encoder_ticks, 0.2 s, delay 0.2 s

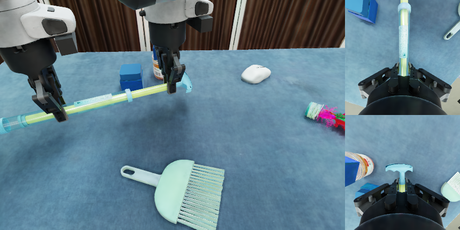R joints 16 28 11 -116 -9 142 53, 533 20 66, -1 0 -100, -91 -42 1, 17. L joints 8 4 -8 -152 1 158 20, 427 247 73, 2 -1 -100, -91 -41 -1, 26. Camera 111 -12 348, 74 5 -67, 5 -100 -2
2226,2364,2178,728,1950,3665,2651,17,2137,2098,1958,315,2058,3841,2272,26

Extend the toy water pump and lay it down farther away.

2180,2333,2139,683,1982,3690,2686,0,2164,2179,1969,424,2084,3802,2422,0
